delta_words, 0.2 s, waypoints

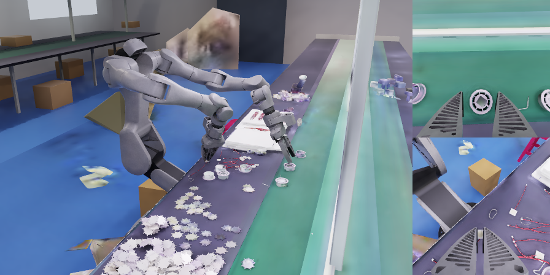R 1 759 1788, -20 87 44, 92 0 40, 12. L 409 752 1785, 44 88 -19, -39 0 -92, 71. Camera 813, 0 34 94, 100 0 0

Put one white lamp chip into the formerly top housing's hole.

R right 2 up 3 away 1 tipaway 0 close 3 L right 0 tipaway 0 open 1
